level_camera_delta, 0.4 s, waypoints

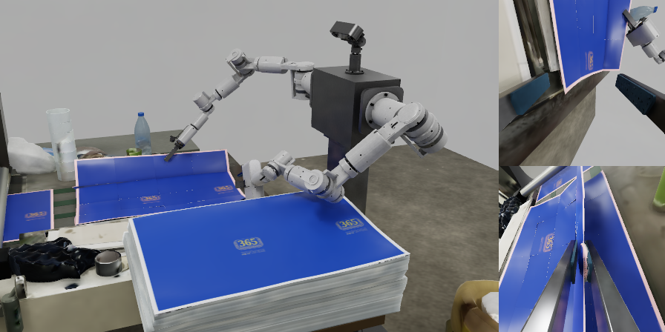R -387 804 2302, -61 64 -47, -25 40 88, 9. L -30 806 1947, -32 50 80, -11 -86 50, 94. Camera 924, 0 34 94, 100 0 0

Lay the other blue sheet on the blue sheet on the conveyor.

R487504512503497501491 L493481492500499501499
